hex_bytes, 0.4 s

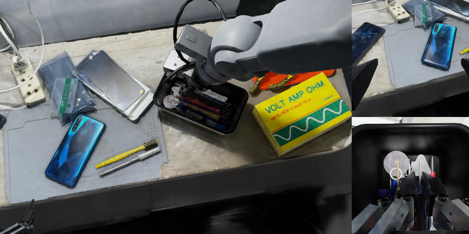R 14 926 397, -31 94 13, 41 1 91, 11. L -311 808 132, 6 58 81, 100 1 -9, 98. Camera 956, 0 94 34, 100 0 0

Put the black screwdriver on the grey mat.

8157FF7F080D80E7F1FFF800800800800800800000
